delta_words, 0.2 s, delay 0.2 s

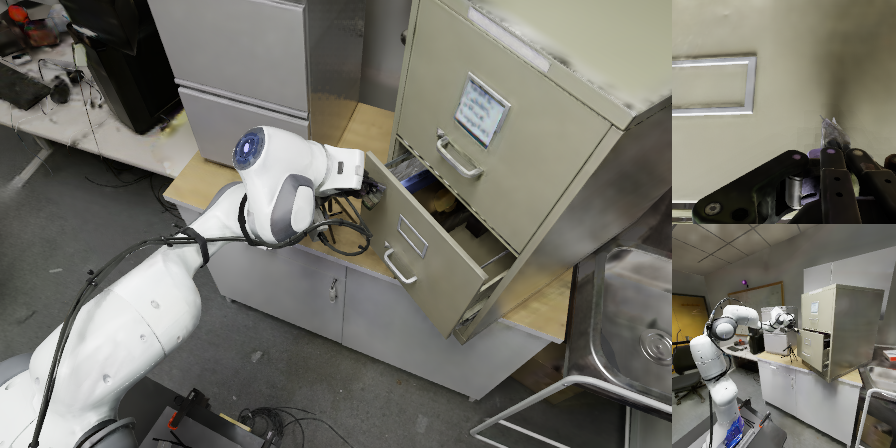R 96 707 560, 64 69 33, -46 0 89, 0. Camera 1104, 1 83 56, 100 -1 0

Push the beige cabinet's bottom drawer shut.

R right 41 up 5 away 26 tipaway 1 tipright 3
